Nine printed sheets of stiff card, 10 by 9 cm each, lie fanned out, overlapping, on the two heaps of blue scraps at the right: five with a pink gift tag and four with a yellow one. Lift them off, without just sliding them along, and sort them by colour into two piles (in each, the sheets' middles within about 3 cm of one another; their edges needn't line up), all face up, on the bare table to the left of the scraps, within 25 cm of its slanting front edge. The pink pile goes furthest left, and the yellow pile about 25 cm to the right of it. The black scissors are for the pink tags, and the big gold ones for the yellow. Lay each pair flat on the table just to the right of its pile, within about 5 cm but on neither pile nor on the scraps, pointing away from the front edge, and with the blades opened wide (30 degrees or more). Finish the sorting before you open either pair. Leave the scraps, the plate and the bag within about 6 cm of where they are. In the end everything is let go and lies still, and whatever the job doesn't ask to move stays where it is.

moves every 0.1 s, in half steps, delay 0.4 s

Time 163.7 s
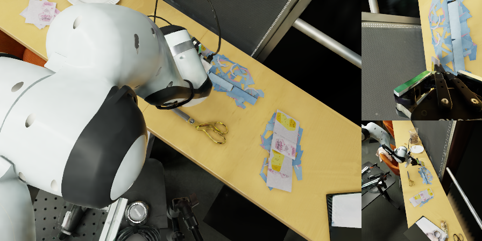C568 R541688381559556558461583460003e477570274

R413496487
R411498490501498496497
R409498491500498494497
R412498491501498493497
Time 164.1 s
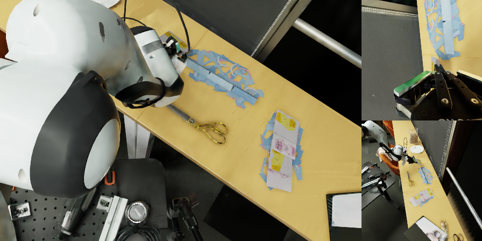C568 R528689381559553561464585461003e471568274

R412498491501498493497
R411498493500496492497
R413498493498496493497
R412496494498496493497
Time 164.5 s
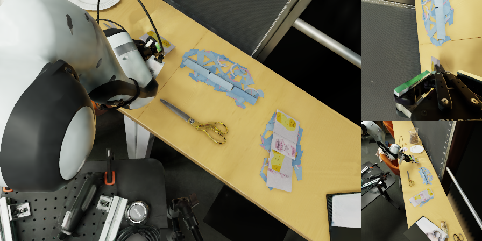C568 R512690381559551563466586462003e464566274

R412496494498496493497
R414496496500496492497
R414500496500496492497
R412504497500496492497
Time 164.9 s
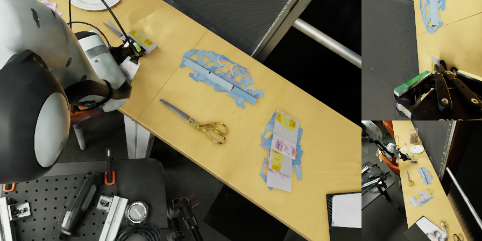C568 R499691381559548564469587463003e458565274

R415506497498496490497
R422520498498498493497
R428532501497498494497
R441554502
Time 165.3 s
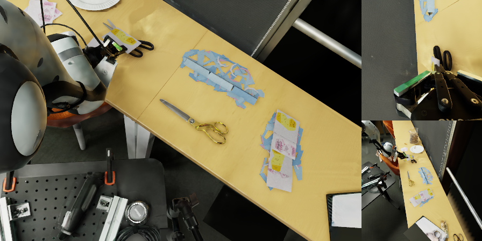C568 R485691381559546566472589464003e452565274

R451572506
R472570509
R486564515
R496548519
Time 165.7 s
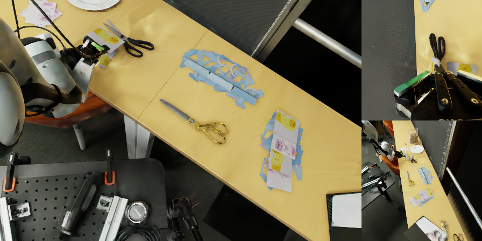C568 R471693380559543568475590464003e447566274

R501534520
R499524518500502500526
R499518516500502503526
R499516516500502503526
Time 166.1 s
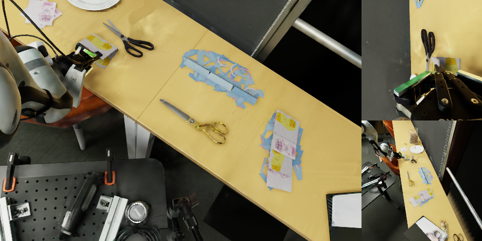C568 R467700378560543568477590462003e445570276

R499518513499502501513
R499518513
R499518513
R499516510
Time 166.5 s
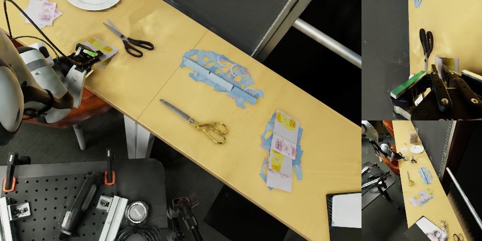C568 R467701379560543568477590463022e444572277

R499512507
R499506501
hold
R500496497
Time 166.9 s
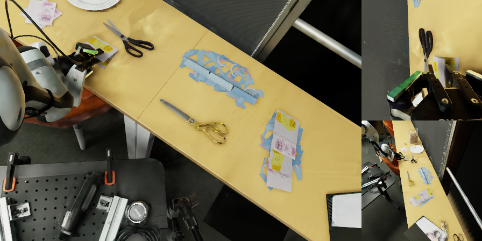C568 R467702380560543567476590463029e444573278

R492494485
R485494472
R479492461
R474488451
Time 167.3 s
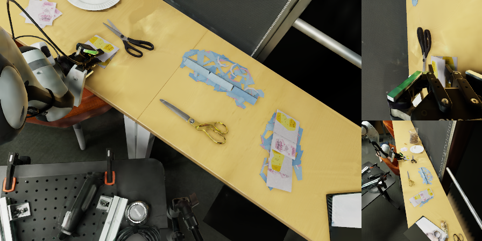C568 R467704381560543567476590463029e444575279

R477466448
R481442450
R486414454
R490396458
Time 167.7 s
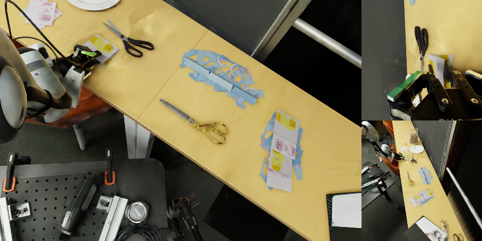C568 R464706379559545566475589461029e443574279

R496412463
R502434466
R505458469
R505476474
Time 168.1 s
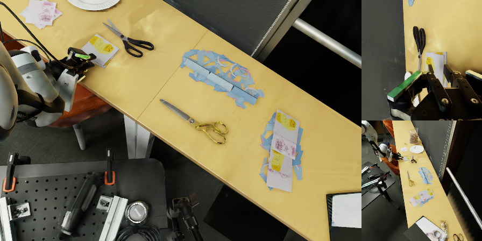C568 R461702376559546566475589461029e443571277

R504482479
R504480481
R502478483
R501480487
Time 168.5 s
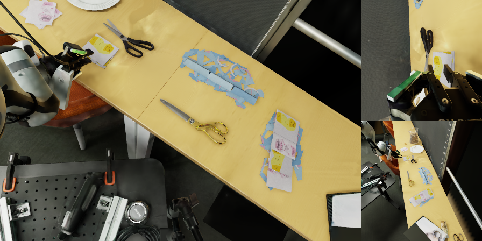C568 R461695374559545566475589462029e443565272

R500484492
R500492497
hold
R503504503
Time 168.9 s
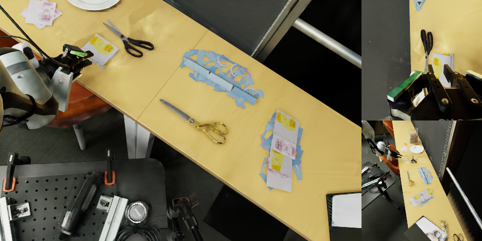C568 R461694372560545567476589462029e443564271

R502506504
R502506504
R502506504
R500506503
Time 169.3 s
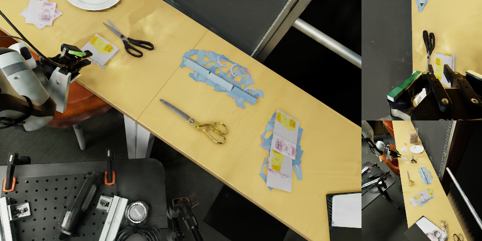C568 R461692371560544567477589462029e443562270

R499506504
R499508504
R499506504
R519508509501506501500e505510510
R576510522500520500500e522520521
R660516538499540501500e549538538
R755522547494560503500e587558557
R712526543494546503500e578554549
R764534534492554506500e605570555
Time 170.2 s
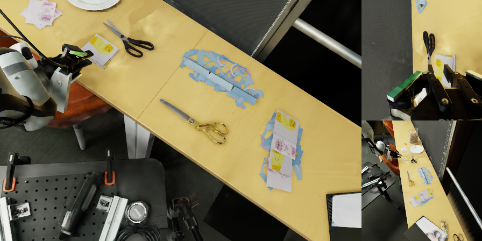C568 R464692371562544565475590464029e445563271

R817542507493566510500e629584550
R745536505493552510500e602570538
R792538484498558514500e627584531
R828540449501564517500e645594518
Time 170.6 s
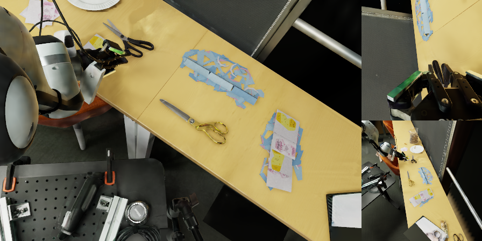C568 R494691374577544547466590472029e453567275

R751532458500548514500e612578512
R775534435502548516500e630586499
R776534408506550517500e633590485
R703528433505536513500e599574488
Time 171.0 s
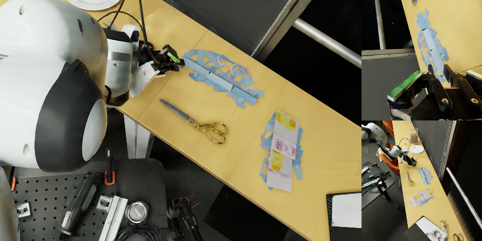C568 R544694368587548514454588487029e471577279

R700526425506532511500e598576480
R673524427507528510500e586570476
R635520441506522508500e567558481
R588516470503510506500e545544487
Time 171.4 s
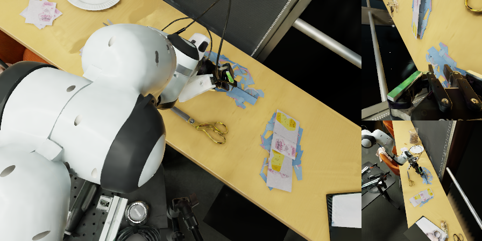C568 R580696355585553492447585501029e486585279

R544514497
R516512512
R505510515
R506508511
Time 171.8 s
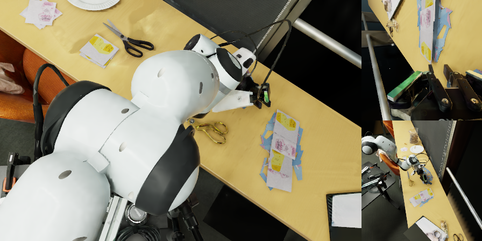C568 R607698341580557480445582514029e498593276

R510506507
R510506504
R510506501
R508506500
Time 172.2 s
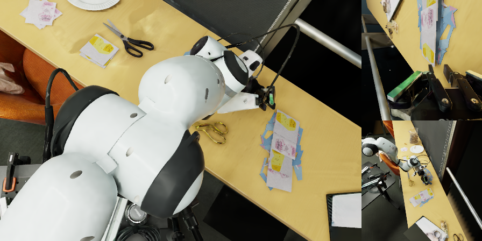C568 R607699342580557480445582514029e500595275

R506504500
hold
hold
R496500502
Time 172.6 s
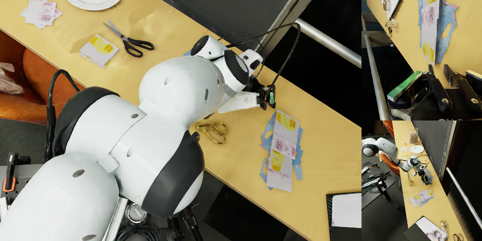C568 R608699343580557480444582513029e500596275

R496500502
R496500499
hold
hold
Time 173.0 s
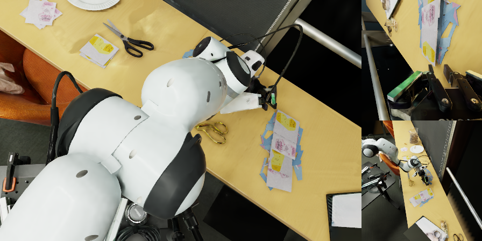C568 R609700343580557481444582513029e501596275

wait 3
R503510491
R504520484
R508532480
R509540476
R521532481
R531520485
R539506490
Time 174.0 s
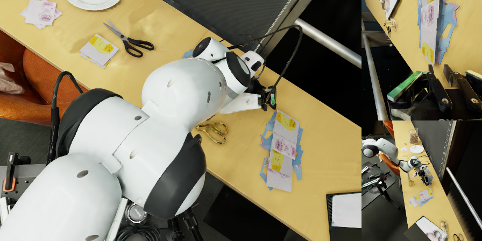C568 R609701342579558480444582513029e501597275

R545500496504498496500
R547498500503496494500
R545500501501496496500
R545500501500496494500
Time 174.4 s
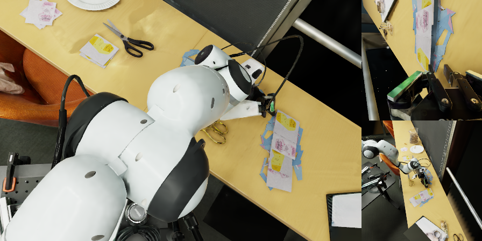C568 R611706338578559479442581513029e503599274

R544502503498496496500
R534502505498496496500
R524502506
R514504508
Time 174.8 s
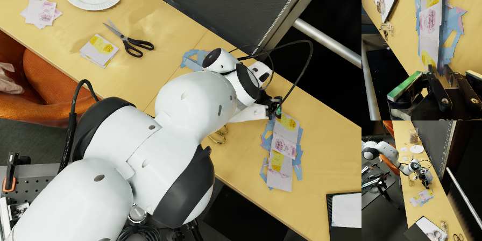C568 R617705336578559480442580514029e505601273

R510502510
R509502508
R510500507
R509500503
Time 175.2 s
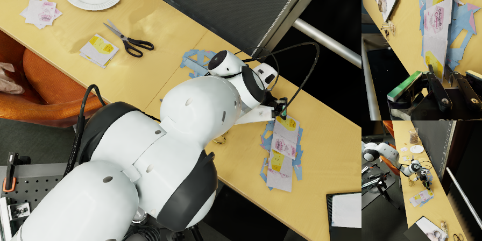C568 R620706336578559480443581514029e507603272

R507500501
R506496500501500499471
R503492500501500499471
R506472500500500500472
